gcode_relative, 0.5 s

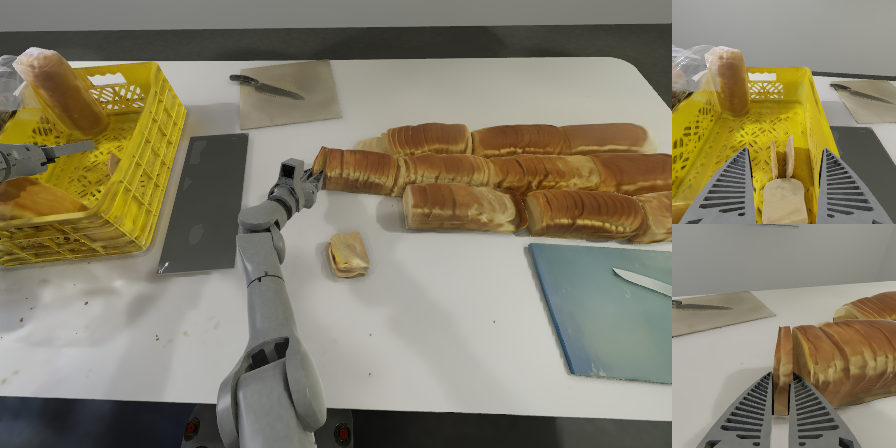R 800 -157 47, 84 -27 -47, -30 -95 0, 20. L 709 398 241, 80 10 -59, 12 -99 0, 93. Camera 226 -250 721, 51 4 -86, 3 -100 -3

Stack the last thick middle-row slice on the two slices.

T1 G91 G1 X0.5 Y1.0 Z-0.6 A0.0 B0.0 C0.1 S15.3
T2 G91 G1 X0.0 Y0.0 Z0.0 A0.0 B0.0 C0.0 S94.7
